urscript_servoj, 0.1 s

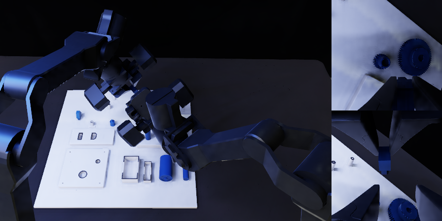R joints 45 107 54 34 20 -20, 405 64 137, 87 37 -31, 48 -77 42, 27. L joints -15 110 89 -39 5 -53, 460 111 131, 46 -21 -86, 49 -75 45, 9. Camera -117 2 705, 65 2 -76, 2 -100 0
servoj([0.7776, 1.8713, 0.9419, 0.5949, 0.3563, -0.3436]) # right
rq_move(174) # right
servoj([-0.2617, 1.9144, 1.5505, -0.6785, 0.0860, -0.9243]) # left
rq_move(228) # left

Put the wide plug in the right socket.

servoj([0.7159, 1.6739, 0.8152, 0.4599, 0.3703, -0.2308]) # right
rq_move(171) # right
servoj([-0.2429, 1.8948, 1.5029, -0.6947, 0.0811, -0.8149]) # left
rq_move(248) # left
